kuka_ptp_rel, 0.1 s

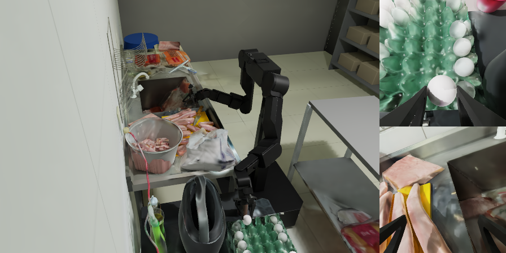R joints 1 -2 -7 -113 -14 -5 43, 444 -223 265, 93 1 -36, -10 -95 -30, 99. L joints 19 -36 18 57 26 55 -47, 321 721 165, 3 67 -74, 100 -5 -1, 40. Camera 767 1511 1325, -17 -79 -59, -98 20 0

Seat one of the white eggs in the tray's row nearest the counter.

L: PTP_REL {A1 -0.01, A2 0.07, A3 0.05, A4 -0.10, A5 0.05, A6 -0.09, A7 0.14}
L: GRIP(34.9)
